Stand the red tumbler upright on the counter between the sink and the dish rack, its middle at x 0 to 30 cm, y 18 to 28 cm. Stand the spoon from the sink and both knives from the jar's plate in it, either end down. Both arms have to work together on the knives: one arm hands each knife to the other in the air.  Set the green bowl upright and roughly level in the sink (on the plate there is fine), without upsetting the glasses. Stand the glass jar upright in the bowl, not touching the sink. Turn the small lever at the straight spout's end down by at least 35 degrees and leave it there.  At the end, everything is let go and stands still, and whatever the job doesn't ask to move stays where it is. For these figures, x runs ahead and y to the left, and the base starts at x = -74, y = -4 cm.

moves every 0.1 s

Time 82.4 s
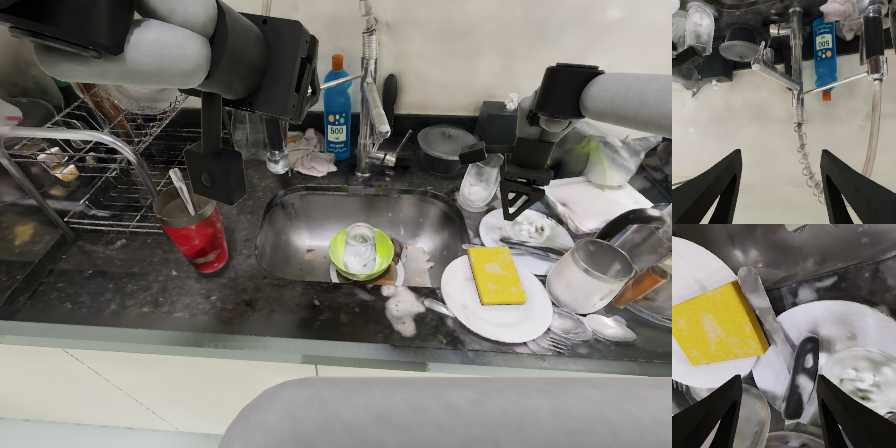C545 R579607361497598479539520590046e599527292 L488537336533557575409499541049e427493229

R531502497497505495500
R523503497498503497500e497493500
R518505497498502498500e496494501
R516503500
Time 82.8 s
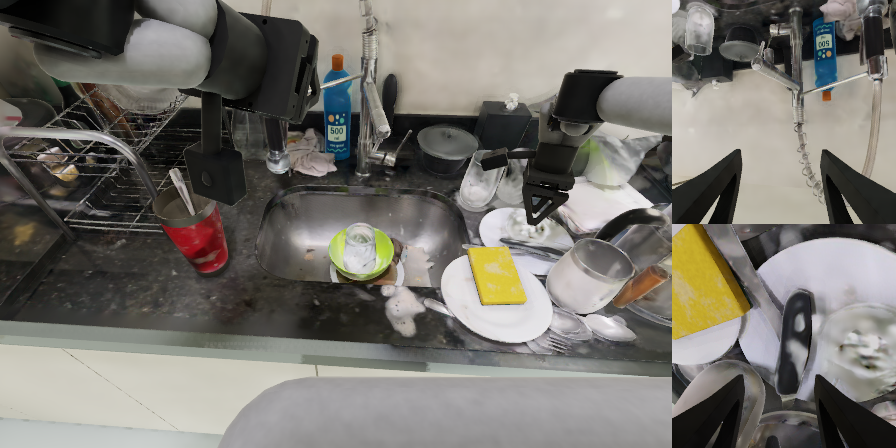C545 R589609360500597476545522587045e599526292 L488537336533557575409499541049e427493229

R512502500499501499500
R511503499
R510503499
R507502498499501499500
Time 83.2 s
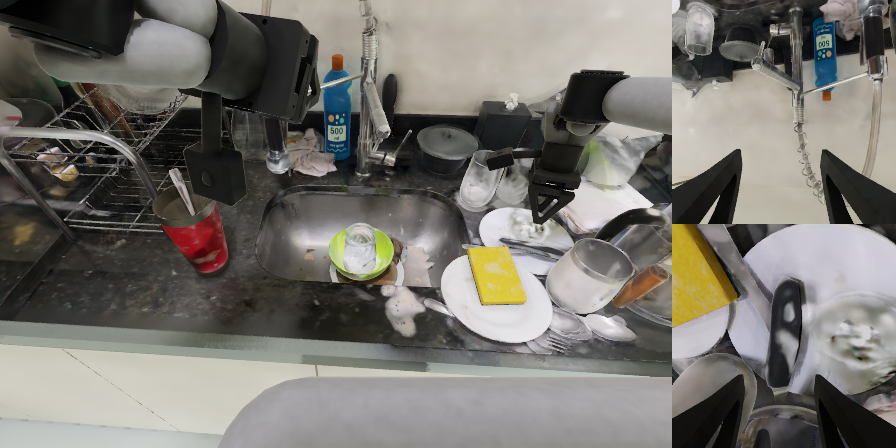C545 R592609361501597476545521587045e599526292 L488537336533557575409499541049e427493229

R507502498
R507502499
R507503498e496495502
R507504497e495495502
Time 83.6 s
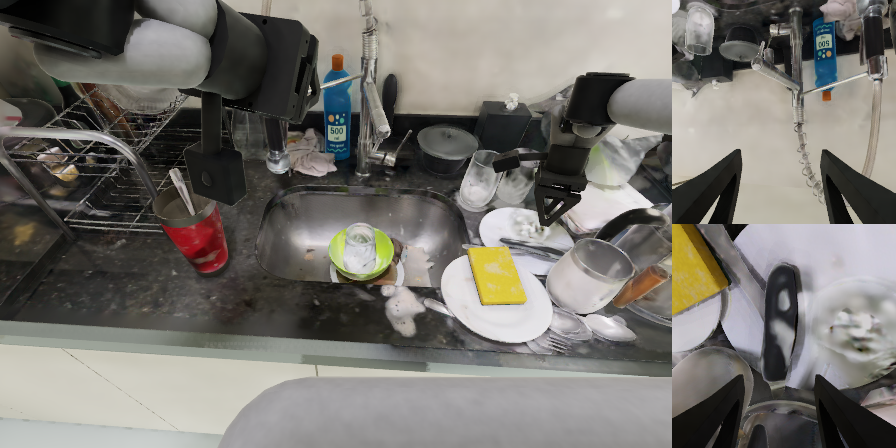C545 R596611359502597475547522586045e599526292 L488537336533557575409499541049e427493229

R503501499
R498497503
R498497502
hold
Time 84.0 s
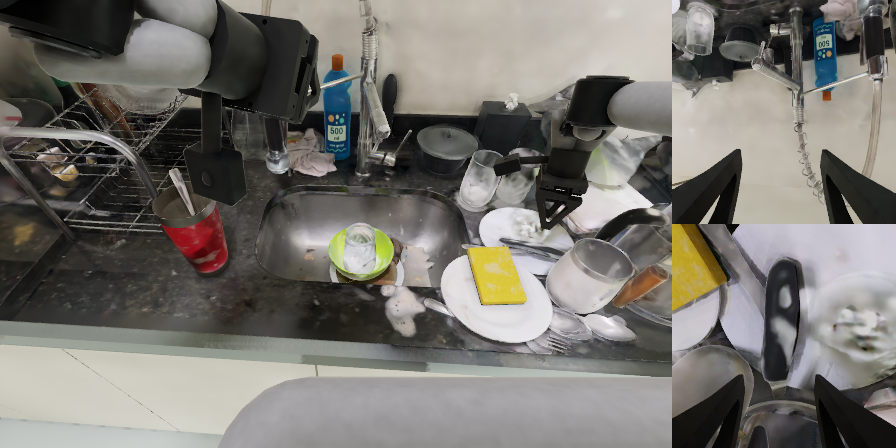C545 R596611359502597474546522586045e598525292 L488537336533557575409499541049e427493229

hold
hold
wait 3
R502510497500502499500
R505520493500504499500
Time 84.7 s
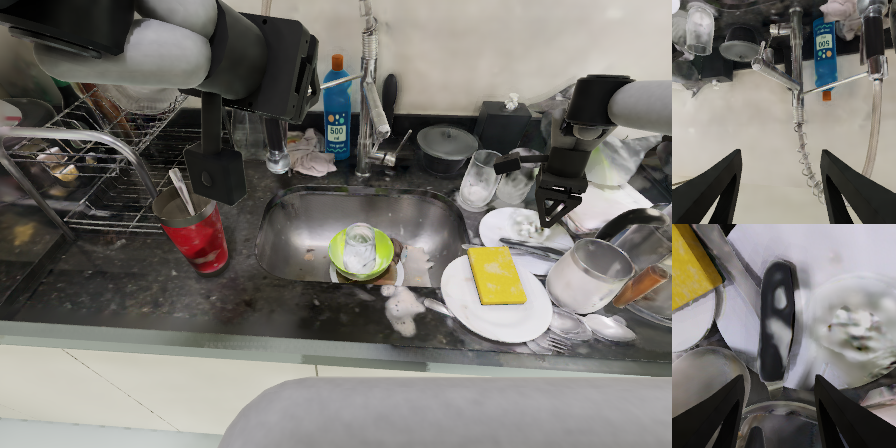C545 R596611360502597477547520586045e598526292 L488537336533557575409499541049e427493229

R503526491499503500500
R502530488
R502529490
R500527492
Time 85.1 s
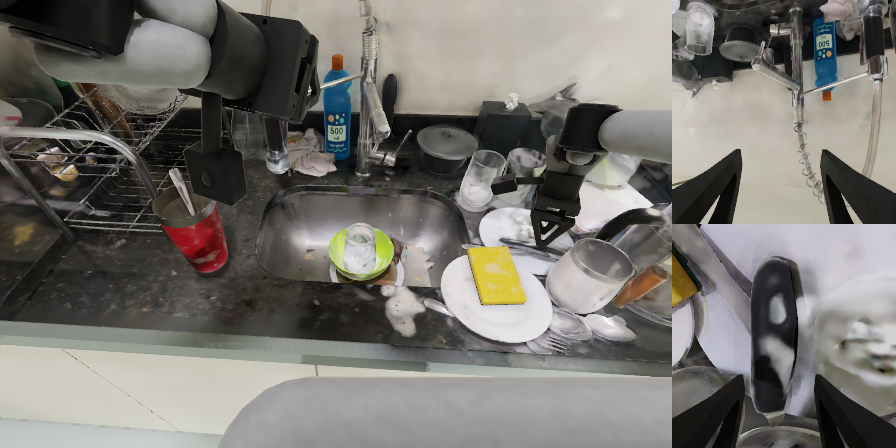C545 R597622357502597476549520585045e599530292 L488537336533557575409499541049e427493229

R499520494
R499513495
R500505498500500500460
R500501499500500500460
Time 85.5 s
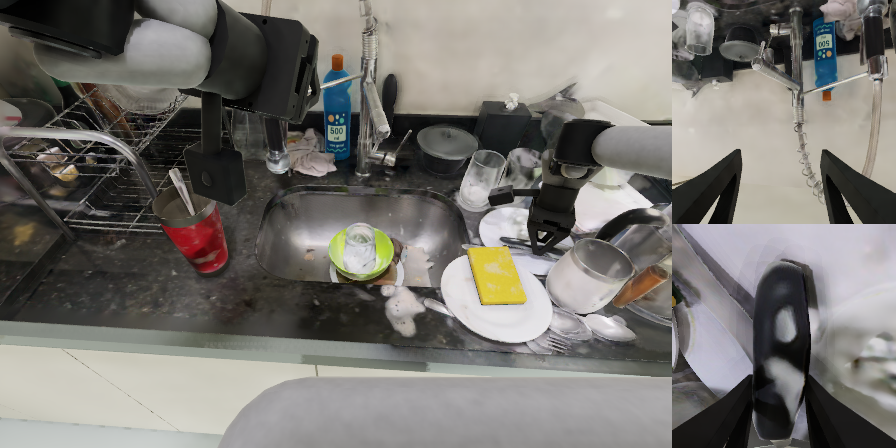C545 R597627356502597475549521585032e599533292 L488537336533557575409499541049e427493229

R500500499500501500469
R500500499500501500469
R500500499500500500469
R497490501
R495480502
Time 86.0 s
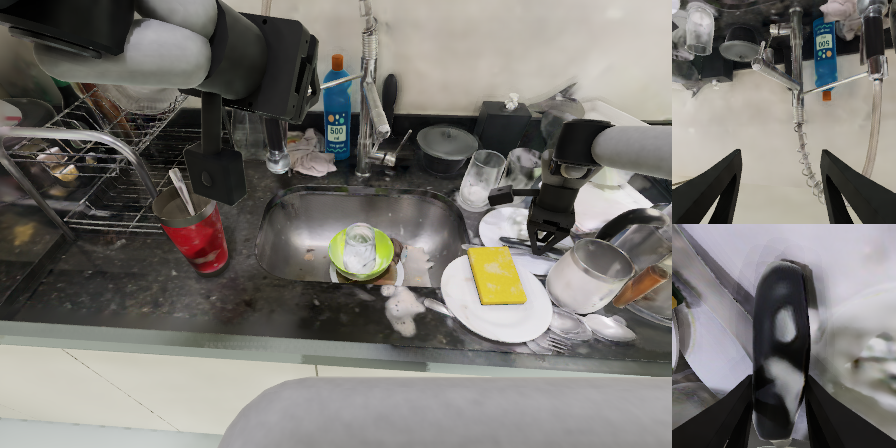C545 R596626356502597475549521585032e599532292 L488537336533557575409499541049e427493229

R492475502
R493470505
R497482502
R500494498
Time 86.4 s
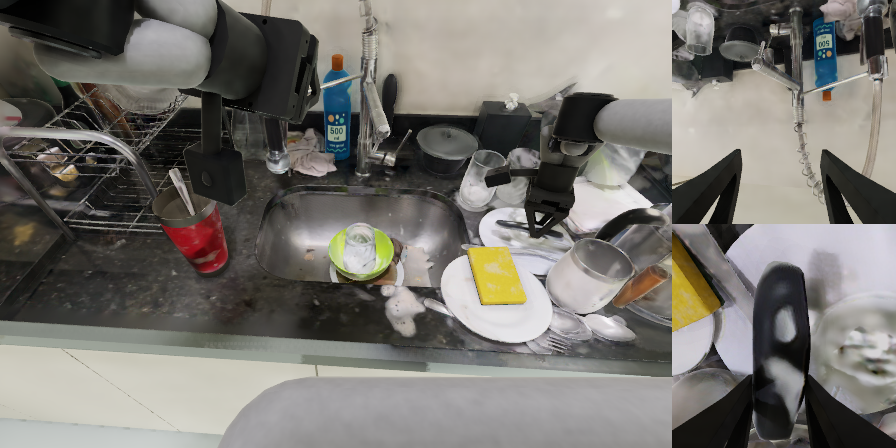C545 R593617358502597477548520586032e598528292 L488537336533557575409499541049e427493229

R502500496
R502501495
R502500496
R501500496
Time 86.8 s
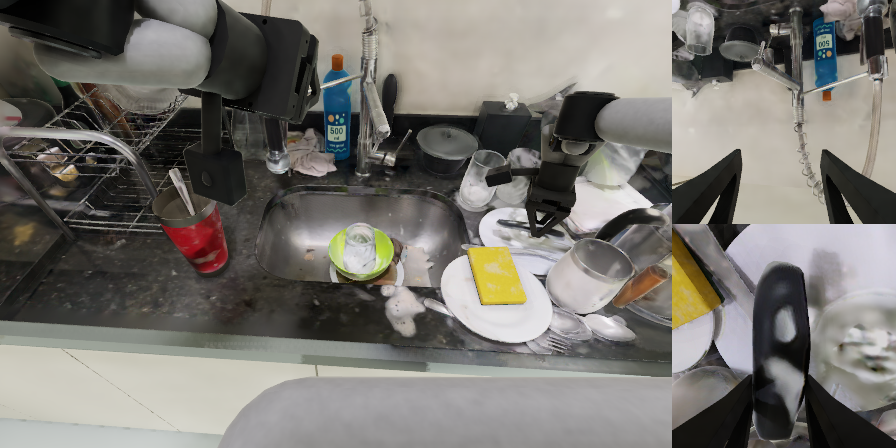C545 R594617358502597477548520586032e598528292 L488537336533557575409499541049e427493229

R501500497
hold
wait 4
R489481506502501504490
R478463512504501507490
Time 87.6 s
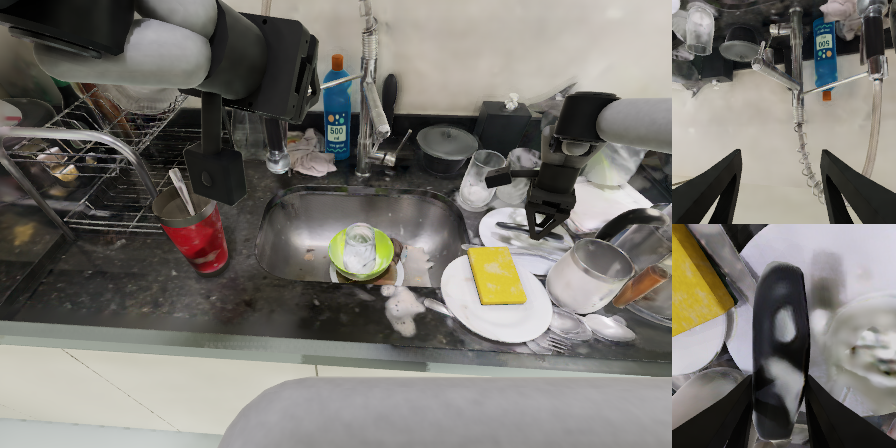C545 R591615357498597475548523585032e599527291 L488537336533557575409499541049e427493229

R474454517506501509490
R475450521509500508490
R474459511508501509490
R472465504508501511490
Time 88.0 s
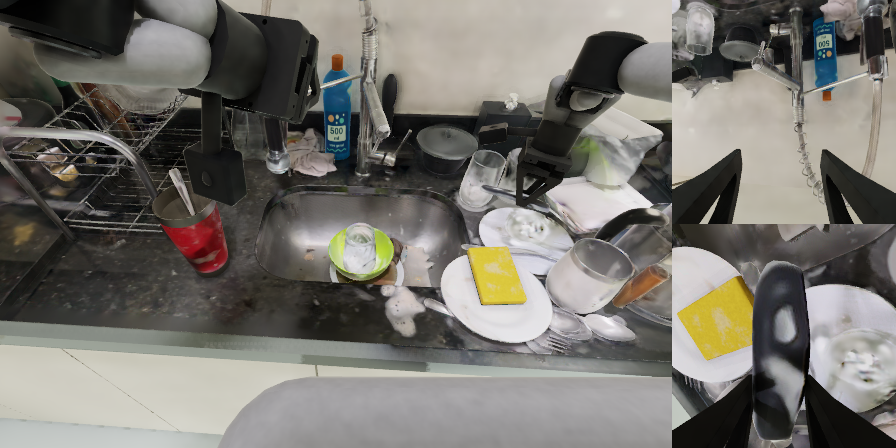C545 R581600362487598482546522586032e600520289 L488537336533557575409499541049e427493229

R469468500510501513490
R468470496511502515490
R470474494511502514490
R474480493510502513490
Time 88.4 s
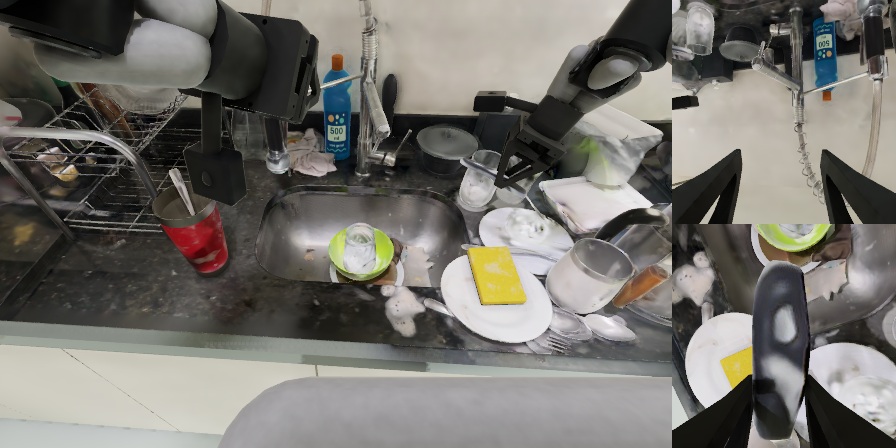C545 R565586359464593498543519588032e606517281 L488537336533557575409499541049e427493229

R483490494506502509490
R481488495507501509490
R474482495510501512490
R479484496508501510490
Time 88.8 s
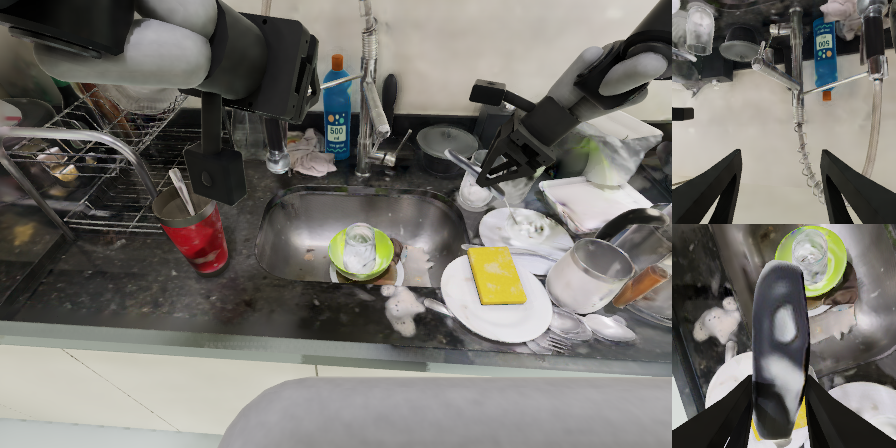C545 R554582355450586506541517590032e610516275 L488537336533557575409499541049e427493229

R482486496507502509490
R476483495509502511490
R479485495507501509490
R481485497507501509490
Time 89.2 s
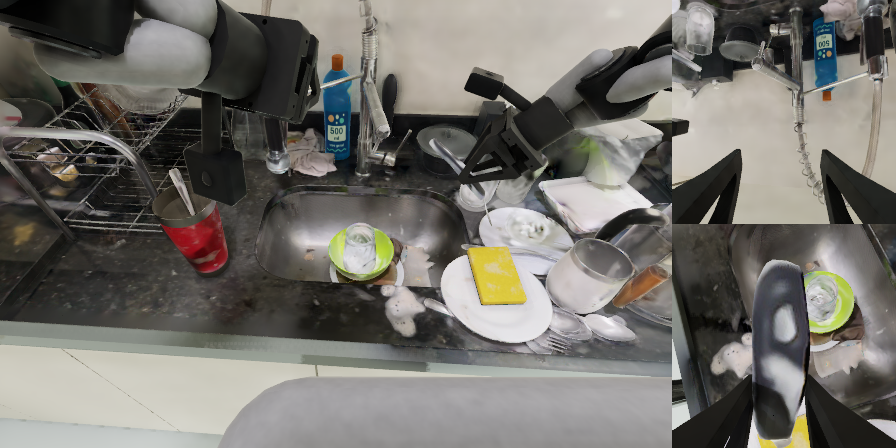C545 R545577352439578514540515590032e612515270 L488537336533557575409499541049e427493229

R476483496509502512490
R479486494507501510490
R479487495507501509490
R475486496508502512490
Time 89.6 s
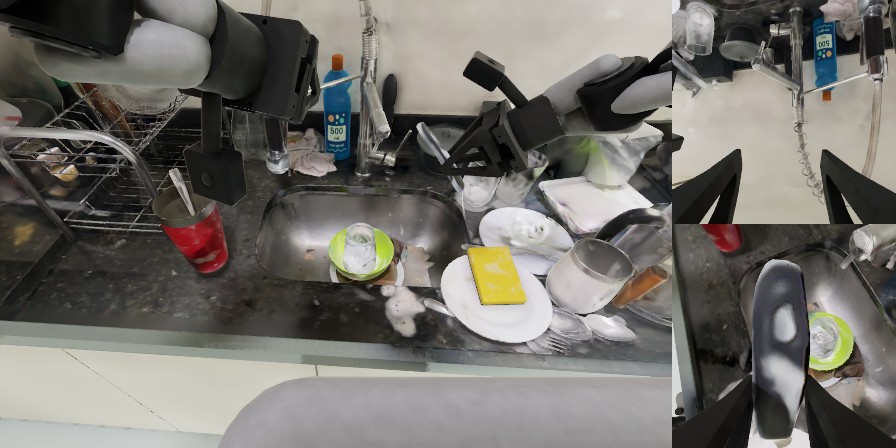C545 R536571350428565523539511591032e613514266 L488537336533557575409499541049e427493229

R477488495506501510490
R477490496506501509490
R472488497509502512490
R475491496507501510490
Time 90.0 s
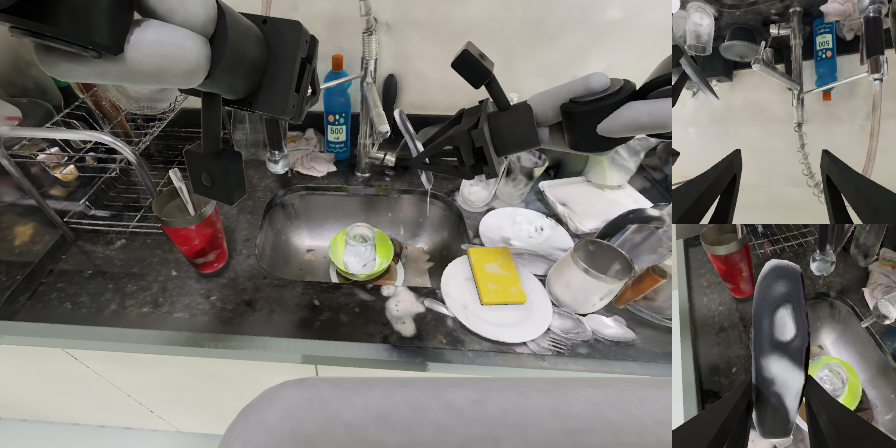C545 R525566347419551529538508592032e614516265 L488537336533557575409499541049e427493229

R475493498506501510490
R470490501508502512490
R474493498506501510490
R470493497506500510490
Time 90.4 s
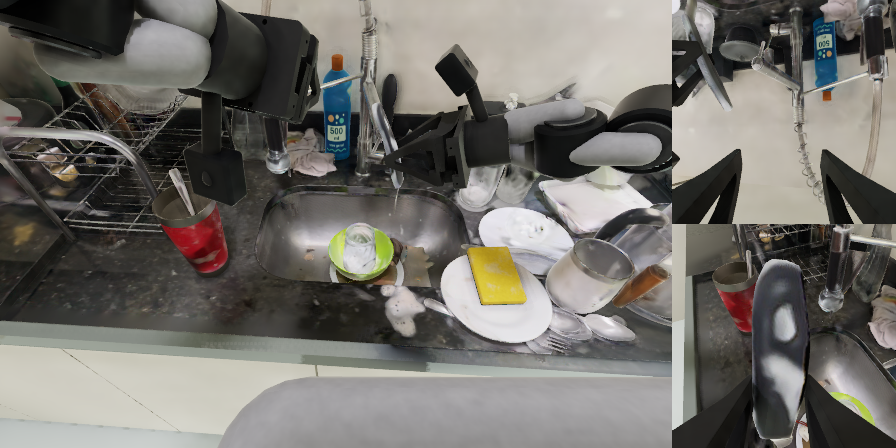C545 R515564347414537535539506592032e614521268 L488537336533557575409499541049e427493229

R468490501508501511490
R470493498506500510490
R470493498506500511490
R471491501507501511490e491516520
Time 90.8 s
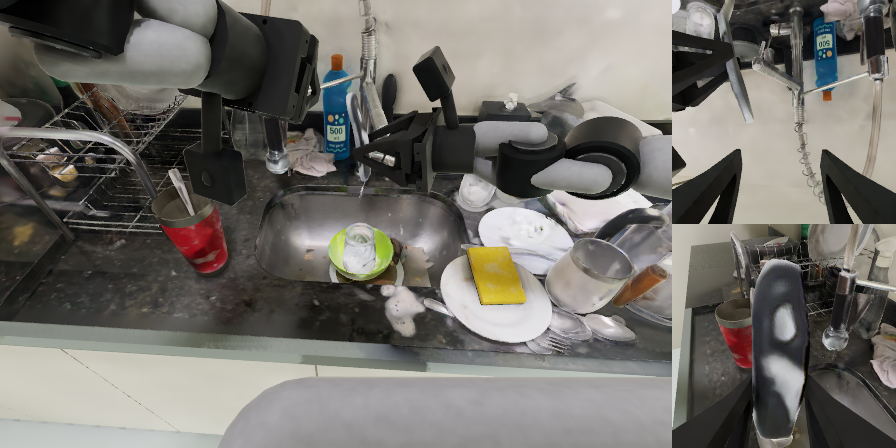C545 R506561347410523538540503592032e613527273 L488537336533557575409499541049e427493229

R470493499506500510490e489516520
R484495502504501505490
R487489503505501505490
R487493502505501505490
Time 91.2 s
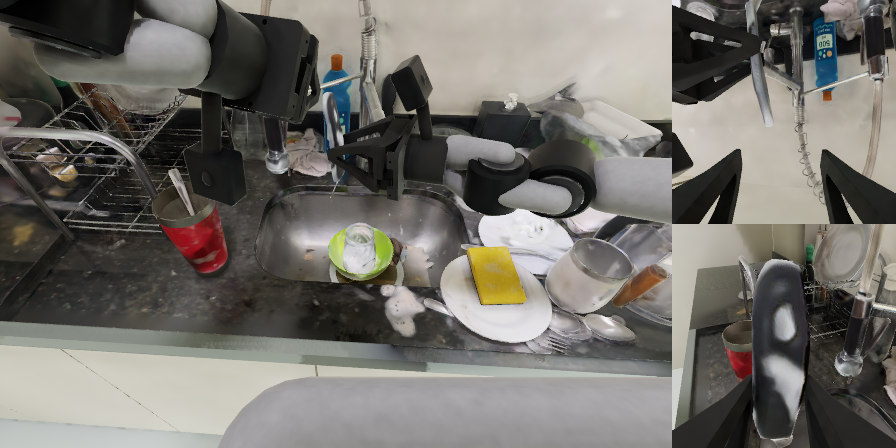C545 R496560346408511539539502592032e610533279 L488537336533557575409499541049e427493229

R485493501504501506490
R488495502503501505490
R491496503503501504490
R493496502502501503490e494501507
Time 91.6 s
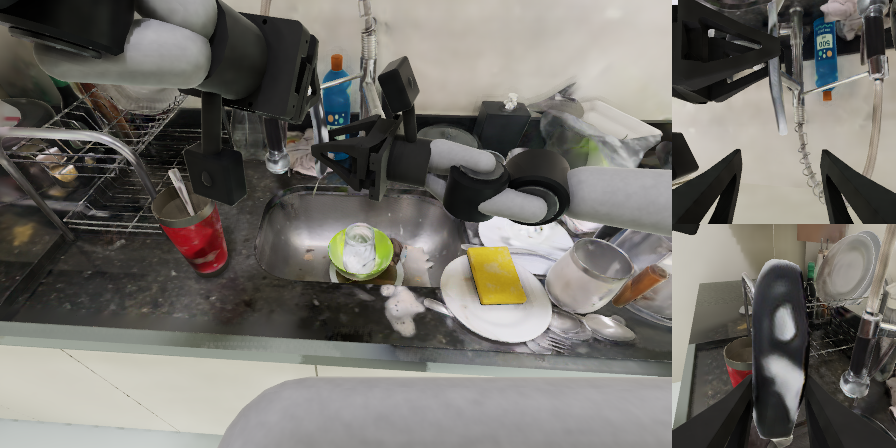C545 R492558345408505539539501592032e608537282 L488537336533557575409499541049e427493229

R494497502502501503490e495499506
R494497502502501502490
R494492504503501502490
R494493503503500502490
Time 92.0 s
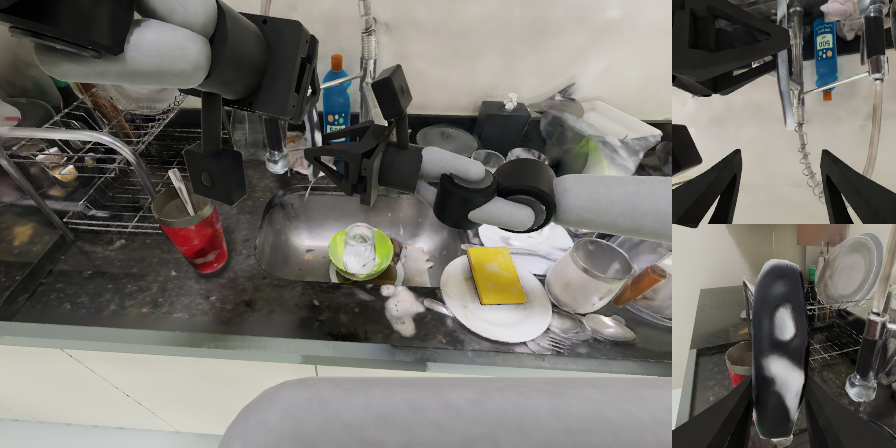C545 R490559345408502539539502592032e607538284 L488537336533557575409499541049e427493229

R496494503503501502490
R498496502
R499496502
R500496503
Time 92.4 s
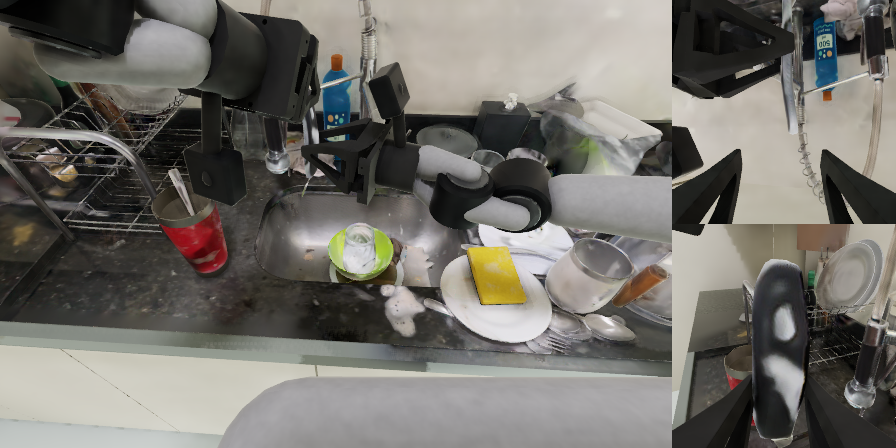C545 R489558345408500540540501592032e606539285 L488537336533557575409499541049e427493229

R500495502
R500496502
R500497502
R500498501
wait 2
L498505508499500497500
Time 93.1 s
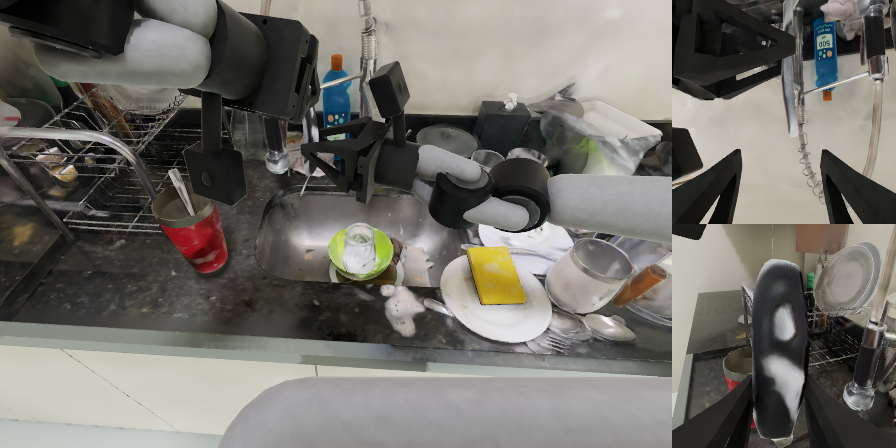C545 R489558346408500540540500592032e606539285 L488536337534557575409499541049e427493229

L497512517498500494500
L496513513497500496500
L501516509
L505511511
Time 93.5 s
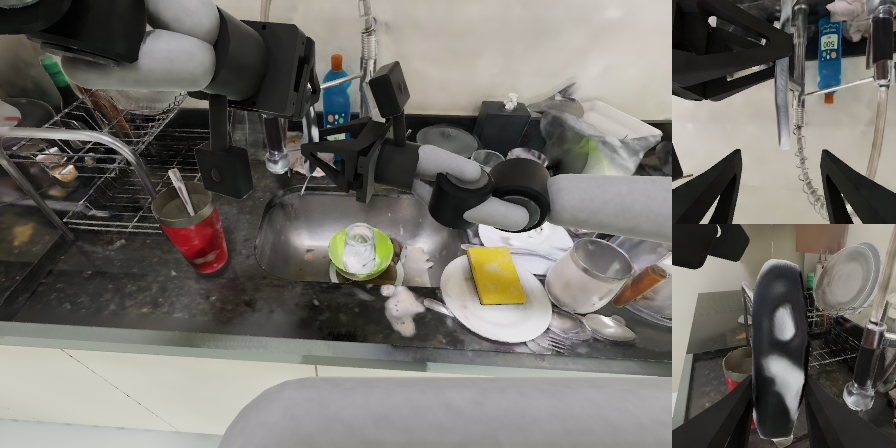C545 R489558346408500540540500592032e606539285 L488540342536557574409504541049e427492234

L505511511
L503510509
L502509508
L501508508
